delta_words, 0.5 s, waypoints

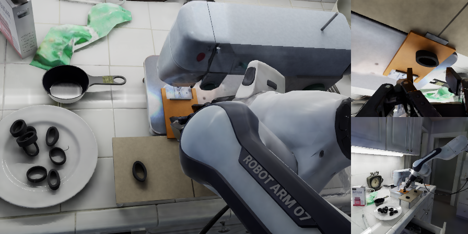R 171 594 305, -31 85 42, -81 -1 -59, 51. Camera 709, 22 87 44, 97 -25 0

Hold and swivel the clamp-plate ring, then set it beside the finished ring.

R right 1 down 19 ccw 1
